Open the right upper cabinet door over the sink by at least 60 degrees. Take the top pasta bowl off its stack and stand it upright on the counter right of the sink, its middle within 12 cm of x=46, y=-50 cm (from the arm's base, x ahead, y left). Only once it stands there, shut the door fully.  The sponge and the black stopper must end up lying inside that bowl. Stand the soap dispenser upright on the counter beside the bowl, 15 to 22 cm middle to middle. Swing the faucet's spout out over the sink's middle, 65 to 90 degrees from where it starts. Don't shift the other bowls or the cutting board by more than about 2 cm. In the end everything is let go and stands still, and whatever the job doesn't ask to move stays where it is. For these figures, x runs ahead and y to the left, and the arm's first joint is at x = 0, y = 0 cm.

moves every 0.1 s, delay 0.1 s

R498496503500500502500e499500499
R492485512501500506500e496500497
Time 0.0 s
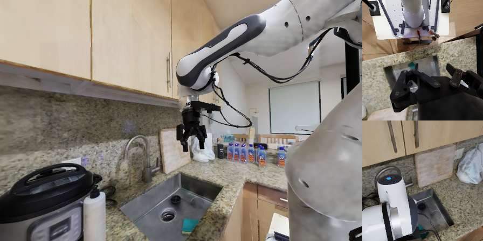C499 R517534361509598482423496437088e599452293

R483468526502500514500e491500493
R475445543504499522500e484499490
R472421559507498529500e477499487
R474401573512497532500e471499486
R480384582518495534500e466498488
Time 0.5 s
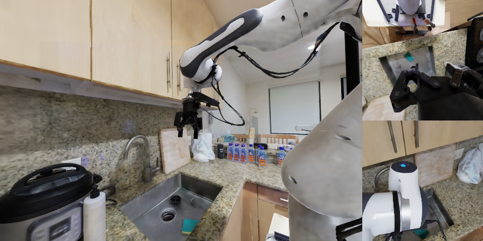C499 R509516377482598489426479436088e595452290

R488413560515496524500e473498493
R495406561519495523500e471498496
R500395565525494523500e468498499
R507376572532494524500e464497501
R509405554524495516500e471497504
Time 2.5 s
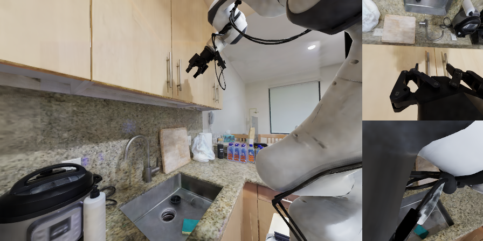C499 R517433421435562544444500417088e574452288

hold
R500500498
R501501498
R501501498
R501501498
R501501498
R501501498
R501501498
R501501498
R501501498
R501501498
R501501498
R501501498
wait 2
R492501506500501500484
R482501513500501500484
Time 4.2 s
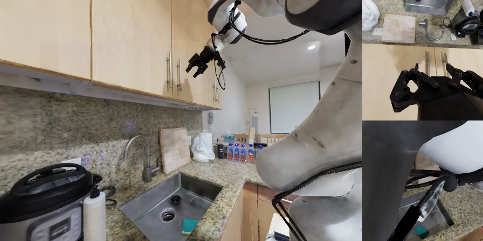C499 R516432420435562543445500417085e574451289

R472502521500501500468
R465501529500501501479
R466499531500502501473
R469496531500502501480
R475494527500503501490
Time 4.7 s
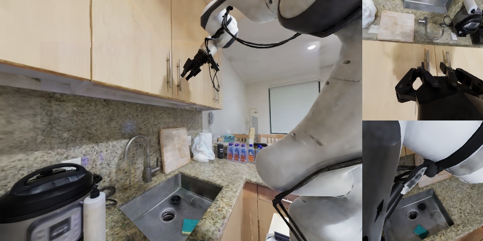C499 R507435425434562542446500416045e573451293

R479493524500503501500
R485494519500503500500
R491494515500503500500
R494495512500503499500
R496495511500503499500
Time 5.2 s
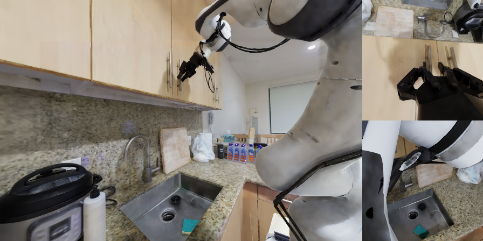C499 R502434429433561542446499416045e572449298

R496496510500503499460
R496497509500503499460
R496497508500503500460
R497498506500502500469
R498499503500501500479
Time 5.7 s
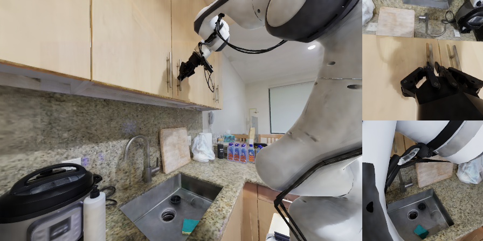C499 R501433431435562544444499417012e572449300

R500499501501500500488
R500499501501500500488
R500499501501500500488
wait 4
R513499494501499500490
R526499487501498500490
R527499486
R539499480501496500490
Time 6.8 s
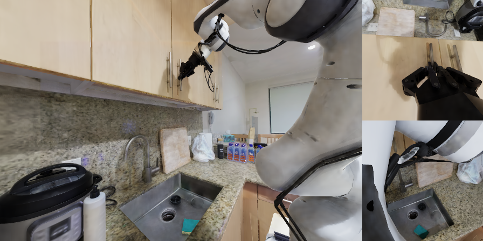C499 R503433430435563543445500417012e573449299

R549499477501496501490
R556499474501495502490
R561499476501496502490
R562499478502496502490
R561499481502496503490
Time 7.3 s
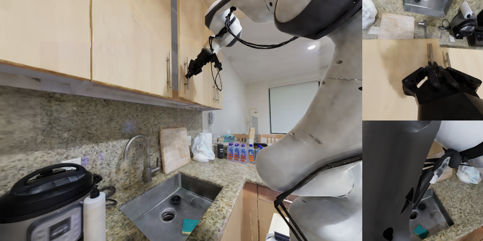C499 R517433423434565538449499414012e575450295

R560499485503496503490
R560499488503496504490
R558499491503495504490
R558499494503495504490
R557499497502495504490
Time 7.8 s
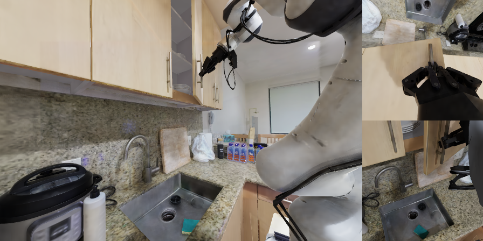C499 R537433417432564535453500412012e578451291

R555499499502495504490
R554499502502494503490
R552499504501493503490
R550499506501493502490
R549499509501492502490
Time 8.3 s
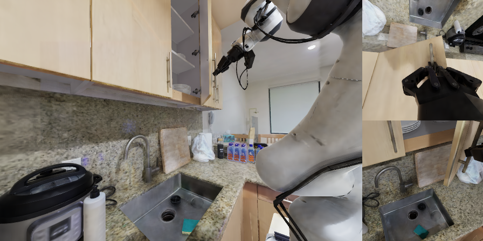C499 R557433416430563534456500410012e582450294

R548499511501492502490
R548499512501492502490
R547499515501491503490
R546499517501491502490
R545499518501491502490
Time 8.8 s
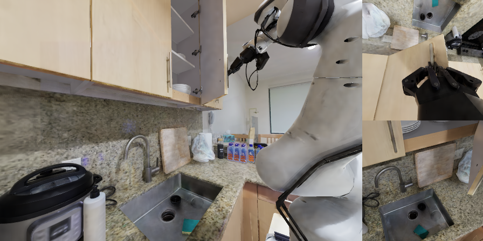C499 R576433420428563531461500408012e586448305

R544499521500491502490
R540499521500492501490
R535499520501492501490
R530499519501493500490
R521499515502494500490
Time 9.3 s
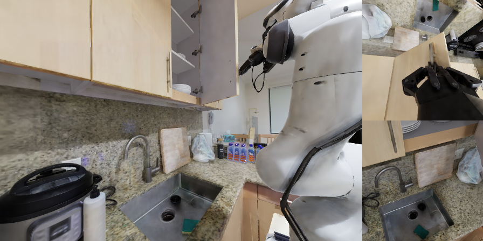C499 R590433425426562526466498406012e591449321

R518499514502495500490
R515499512502495500490
R513499512502495501490
R512499511502496501490
R511499511502496501490
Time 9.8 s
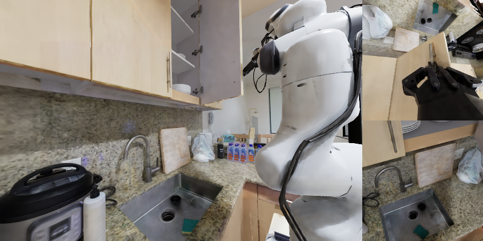C499 R596433428426563523469498405012e594451331

R510499510502496501490
R510499510503496501490
R509499509503496501490
R507499508503497500490
R504499506503497500490
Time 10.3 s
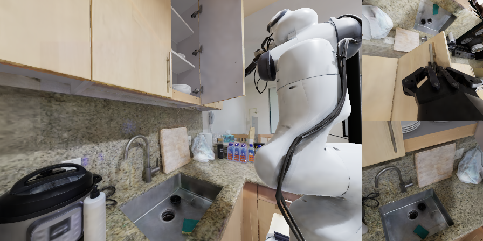C499 R599433430425562522469498405012e596453337

R502499505503497500524
R500499504503497501524
R500499503502497501524
R499496500503497502514
R500493495503497501505
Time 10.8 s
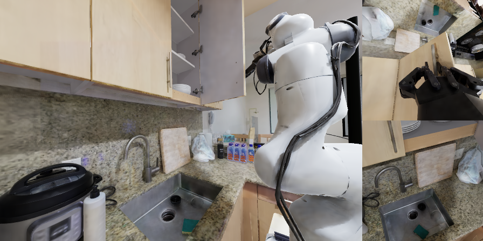C499 R599435434425563522470498405037e597454339

R501492492503498501500
R501494490
R500497492
R499499494
R499499496
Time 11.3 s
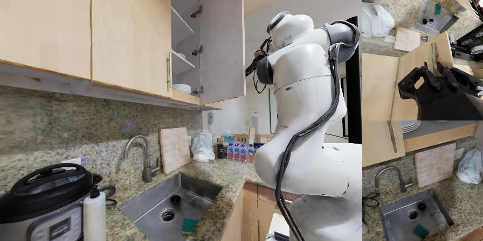C499 R600433432425562522472500404037e598454340

R499500497
R499500498
hold
hold
hold
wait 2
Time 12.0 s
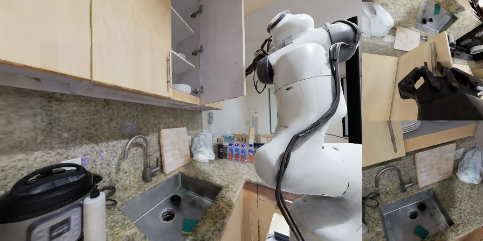C499 R600433432424562522472500404037e598454339

hold
hold
hold
hold
hold
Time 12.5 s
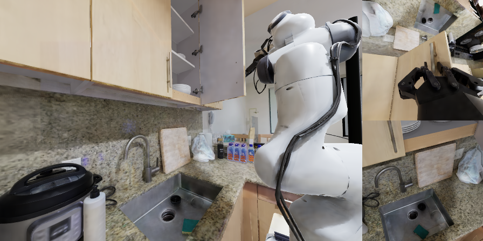C499 R599433431424561522472500404037e598454339

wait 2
R514500497
R528500493
R533498480498501497500
R533496469496502494500
R525497473496502493500
R510494471494502491500
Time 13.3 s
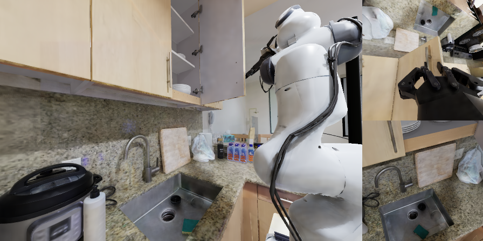C499 R608432423425562522470498405037e600454338

R498493467492503490500
R491492461490505489500
R492493468492505491500
R489490465492506491500
R487490462491506491500
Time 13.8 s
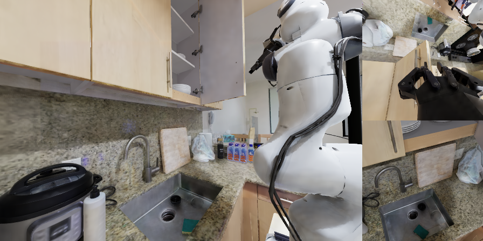C499 R606429411433571520467496406037e598452333

R485491458490507490500
R487492468492506493500
R481491470493506492500
R476490471493505491500
R470490469493505489500
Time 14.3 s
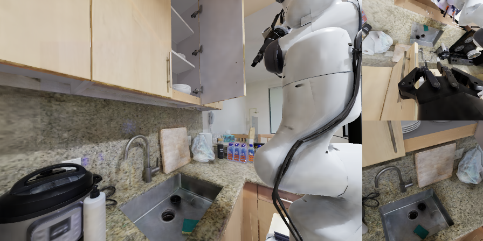C499 R601425399442580518462493408037e594450325

R475491476494505492500
R472490480496505491500
R468490484497505490500
R462489487498505489500
R470490492499505491500
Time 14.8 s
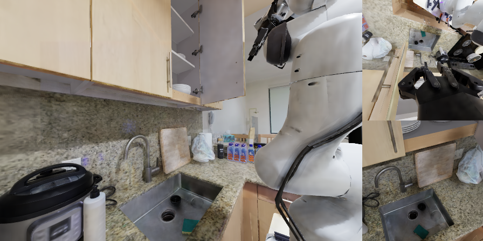C499 R588422389453587516459494409037e590448319

R468489496501505491500
R467489498502505490500
R461488500502505489500
R469490501502504491500
R468490506504503491500
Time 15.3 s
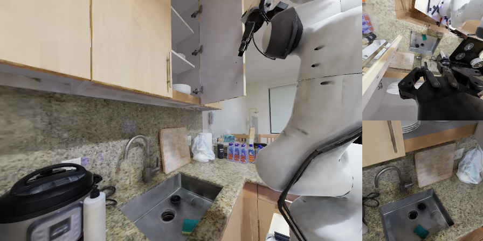C499 R574419386464592518458501409037e585448315

R467490512506502491500
R461490515507501490500
R470491513505501492500
R471493519507499493500
R473494527509497493500
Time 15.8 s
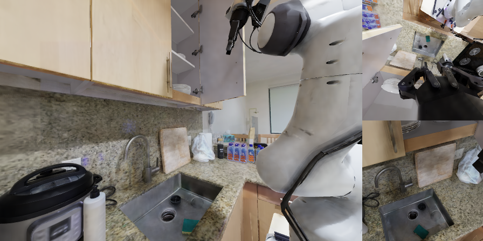C499 R561417388474594523462513408037e581448315

R470495534511496493500
R469498539512493493500
R472501543513490493500
R479504540512490494500
R482506540512489494500
